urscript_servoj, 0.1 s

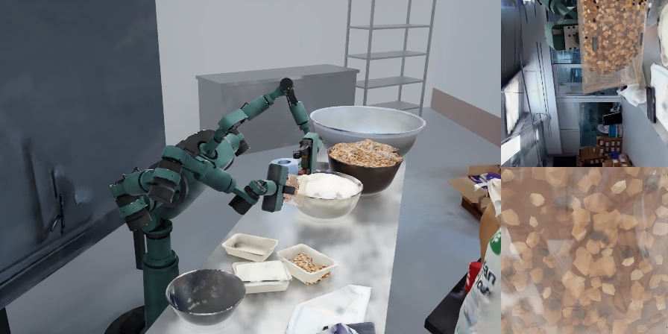R joints 66 63 133 101 40 32 -33, 616 -29 250, 1 93 -36, -4 -36 -93, 60. L joints 103 -64 -96 -100 -66 -80 59, 622 148 290, 0 -100 1, -1 -1 -100, 86. Base. Camera 1084 -1464 876, -36 87 -34, 92 38 0
servoj([1.1446, 1.1020, 2.3194, 1.7570, 0.6944, 0.5527, -0.5834]) # right
rq_move(78) # right
servoj([1.7928, -1.1197, -1.6787, -1.7436, -1.1435, -1.4031, 1.0224]) # left
rq_move(1) # left
set_base([0.000, 0.000, 0.0000])

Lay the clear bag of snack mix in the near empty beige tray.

servoj([1.2858, 1.1631, 2.2109, 1.7463, 0.6185, 0.5780, -0.4181]) # right
rq_move(198) # right
servoj([1.7697, -1.0666, -1.6289, -1.7188, -1.0898, -1.4480, 0.9962]) # left
rq_move(0) # left
set_base([0.000, 0.000, 0.0018])
